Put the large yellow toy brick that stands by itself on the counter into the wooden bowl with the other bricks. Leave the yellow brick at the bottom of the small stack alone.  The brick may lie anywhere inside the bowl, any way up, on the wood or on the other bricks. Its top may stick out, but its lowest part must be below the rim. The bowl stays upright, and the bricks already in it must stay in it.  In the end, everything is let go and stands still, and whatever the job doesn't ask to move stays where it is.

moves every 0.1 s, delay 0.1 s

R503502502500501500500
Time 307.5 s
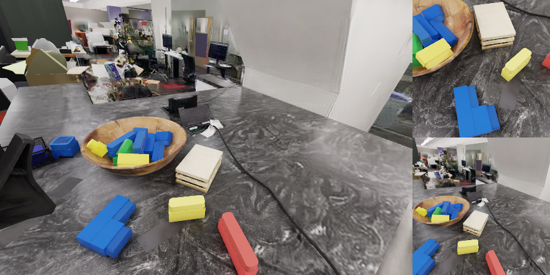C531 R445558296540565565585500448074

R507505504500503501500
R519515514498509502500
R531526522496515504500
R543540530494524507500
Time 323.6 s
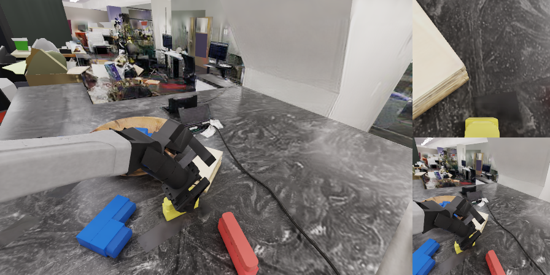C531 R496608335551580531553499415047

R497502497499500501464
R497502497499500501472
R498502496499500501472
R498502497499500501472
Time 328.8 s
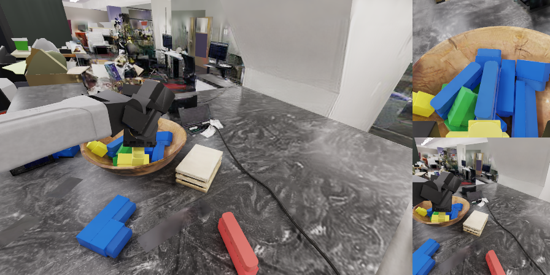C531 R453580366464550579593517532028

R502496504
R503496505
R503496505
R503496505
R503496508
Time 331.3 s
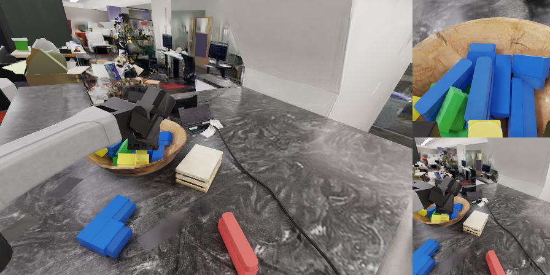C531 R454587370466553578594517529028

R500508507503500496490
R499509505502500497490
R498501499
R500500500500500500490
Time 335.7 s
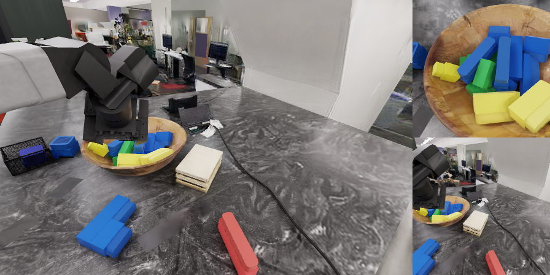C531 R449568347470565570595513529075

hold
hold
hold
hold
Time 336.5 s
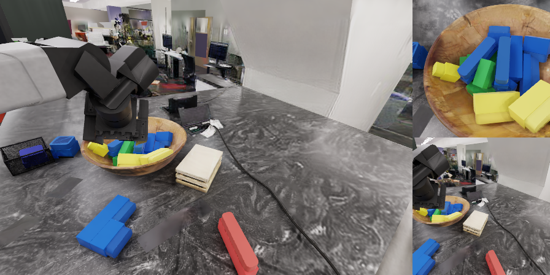C531 R449568347470565570595513529075

done
